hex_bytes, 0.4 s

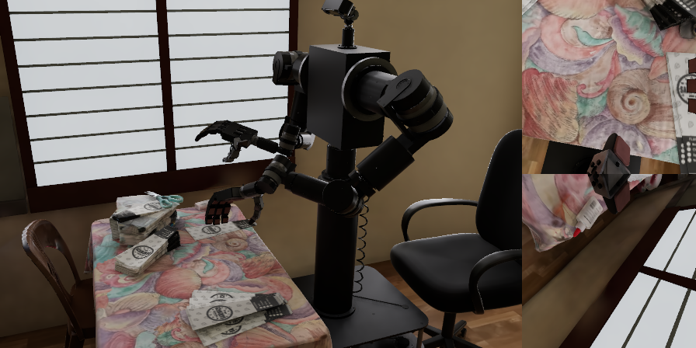R -179 718 2223, -87 38 -32, -35 0 94, 117, tips -37 84 167, 68 210 227, 65 238 202, 65 258 170. L -75 867 1808, 44 67 59, 86 -50 -7, 117, tips -32 -92 163, 53 -217 211, 48 -243 186, 46 -261 153. Camera 957, 0 34 94, 100 0 0

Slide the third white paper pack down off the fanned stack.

8008008008008008000008008008008008008008008008008008008007338417028349FE7560AD800800800800800800800800800800800800
